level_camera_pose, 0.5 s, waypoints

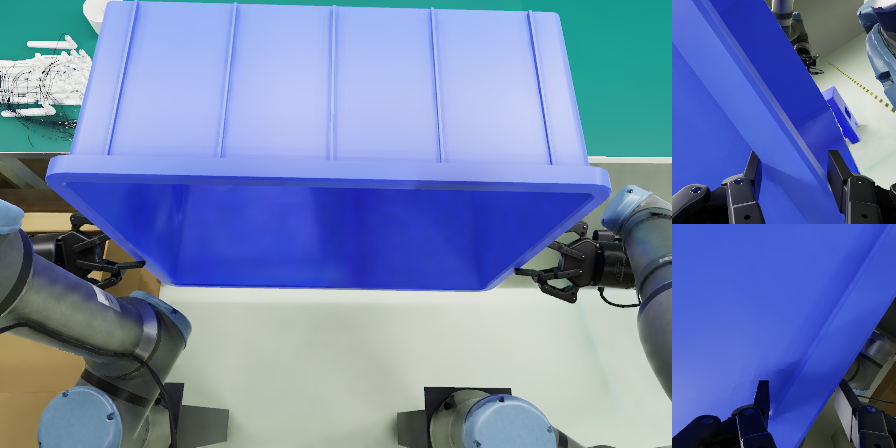R 327 821 256, -98 14 14, -4 54 -84, 47. L -319 820 265, 100 2 10, 7 54 -84, 47. Camera 1694, 2 93 36, 100 -2 0
R582705314402514514496554416047 L420705316600502510507554416047

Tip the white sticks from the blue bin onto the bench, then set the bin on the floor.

R594753306402514512496551414024 L433753309600501509507550414024
